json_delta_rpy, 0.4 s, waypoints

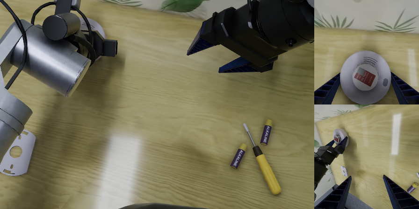R 472 -39 152, 4 56 -83, -12 -82 -56, 69. L 551 209 21, 58 1 -82, 1 -100 0, 97. Camera 123 10 885, 33 4 -94, 11 -99 0

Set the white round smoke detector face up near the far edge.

{"right": {"position": {"x": 7.2, "y": -27.6, "z": -9.5}, "rotation": {"roll": -10.6, "pitch": -9.7, "yaw": 8.7}, "grip": 0.43}, "left": {"position": {"x": 0.1, "y": 0.5, "z": -6.1}, "rotation": {"roll": 0.0, "pitch": 0.1, "yaw": -0.3}, "grip": 1.00}}
